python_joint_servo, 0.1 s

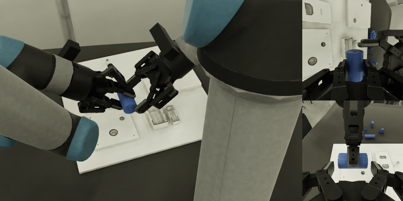R joints -196 -80 123 -106 -45 -125, 441 -57 122, -11 76 -64, 99 15 0, 73. L joints -211 -71 133 -189 -126 -52, 438 -29 123, 10 -76 -65, 10 -64 76, 31. Camera -126 4 716, 67 -12 -73, -17 -98 0
right.servo_j([-3.414, -1.403, 2.146, -1.857, -0.794, -2.182])
right.gripper.move(0.073)
left.servo_j([-3.686, -1.234, 2.326, -3.301, -2.204, -0.905])
left.gripper.move(0.031)

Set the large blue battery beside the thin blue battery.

right.servo_j([-3.495, -1.484, 2.177, -1.876, -0.861, -2.029])
left.servo_j([-3.639, -1.356, 2.345, -3.089, -2.167, -0.808])
left.gripper.move(0.000)
